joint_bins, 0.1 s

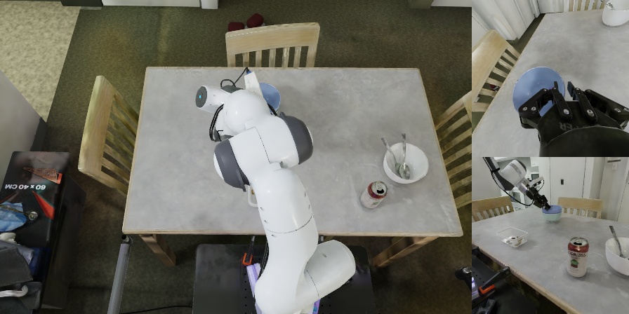R joints 28 38 -12 -105 -57 132 -40, 661 55 115, 32 -67 -67, -95 -27 -18, 31. Camera -151 159 1333, 45 1 -89, 1 -100 -1

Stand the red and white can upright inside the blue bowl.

124 118 126 118 135 128 138 209
